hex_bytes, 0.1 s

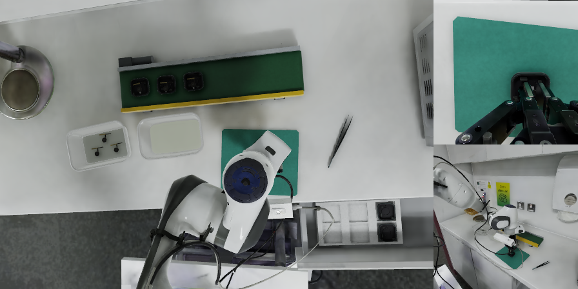R -48 883 -66, 0 100 -1, -100 0 -8, 12. Camera 917, -17 99 -1, 99 17 0

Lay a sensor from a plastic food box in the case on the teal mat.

800800800800800800FFF
